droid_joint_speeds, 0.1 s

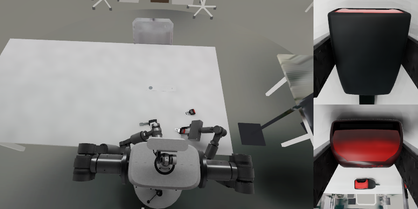R joints 103 -95 -69 -102 38 112 100, 357 -177 24, 17 67 -72, -97 24 0, 50. L joints -101 -109 164 -106 -6 127 -7, 279 53 17, 1 0 -100, -95 -32 -1, 50. Camera -109 40 1359, 47 1 -88, 5 -100 1

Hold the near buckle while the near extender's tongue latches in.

[0.00, 0.00, 0.00, 0.00, 0.00, 0.00, 0.00, 0.54, 0.00, 0.00, 0.00, 0.00, 0.00, 0.00, 0.00, 0.54]
